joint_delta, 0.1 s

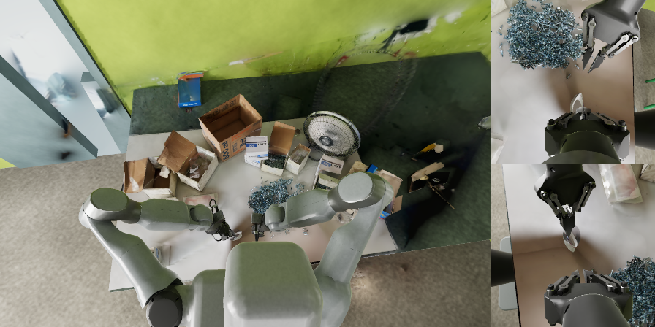R joints 61 67 -120 128 95 -22 3, 288 -42 84, 3 27 -96, 100 -7 1, 13. L joints 133 50 -65 -123 -88 22 1, 270 45 72, -5 -48 -88, -93 -29 21, 1. Camera 42 9 1288, 45 -2 -89, -1 -100 1

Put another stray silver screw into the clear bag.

R514507454499472497477501 L500500500500500500500499
